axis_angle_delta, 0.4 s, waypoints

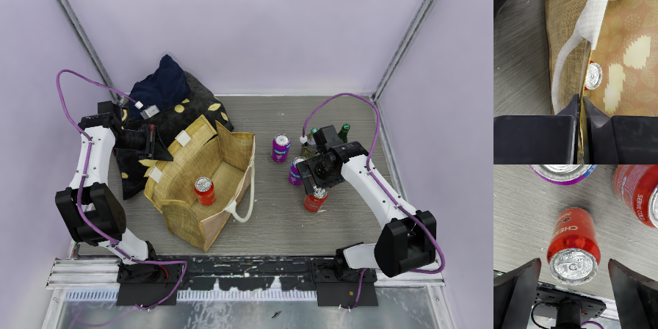R 238 -233 125, 26 10 -96, 35 -94 0, 78. L 307 242 210, 27 -75 -60, -42 -66 63, 4. Camera -175 -2 971, 51 0 -86, 0 -100 0

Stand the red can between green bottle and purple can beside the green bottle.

right position: -1.5 6.2 15.0; rotation: 0.39 -0.34 0.86 12.4; gripper: 7.8
left position: 0.0 0.0 0.0; rotation: 0.14 0.99 -0.03 0.1; gripper: 0.0
